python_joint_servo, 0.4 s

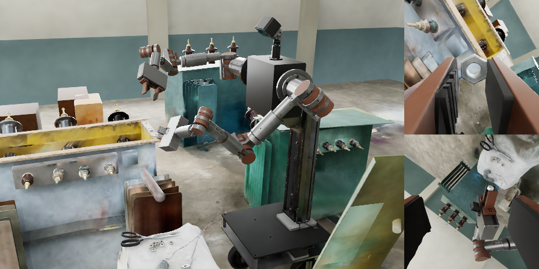R joints -6 73 41 -63 79 71 118, 613 -3 534, 32 71 -63, -81 -14 -57, 56. L joints -131 -99 73 -96 -47 97 -2, 610 182 390, 30 -89 -36, -53 -46 71, 18. Camera 986 1739 978, -32 -88 -34, -94 34 0
right.servo_j([-0.099, 1.271, 0.724, -1.092, 1.379, 1.237, 2.058])
right.gripper.move(0.056)
left.servo_j([-2.279, -1.727, 1.280, -1.672, -0.822, 1.701, -0.026])
left.gripper.move(0.018)

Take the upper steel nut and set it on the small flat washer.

right.servo_j([-0.099, 1.271, 0.724, -1.091, 1.379, 1.237, 2.058])
left.servo_j([-2.282, -1.747, 1.277, -1.678, -0.829, 1.688, -0.039])
left.gripper.move(0.014)
